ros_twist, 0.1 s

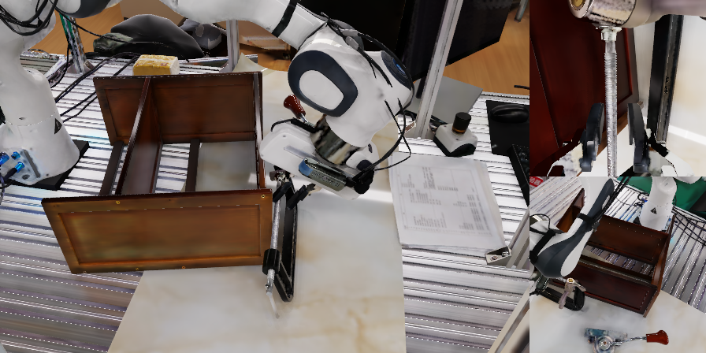R 607 -150 135, -50 -6 -86, 86 10 -50, 24. Camera 695 -801 782, -14 73 -67, 98 19 0

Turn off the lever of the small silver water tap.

twist: {linear: {x: -0.016, y: -0.005, z: -0.022}, angular: {x: 0.00, y: 0.00, z: 0.00}}
gripper: {position: 0.023}
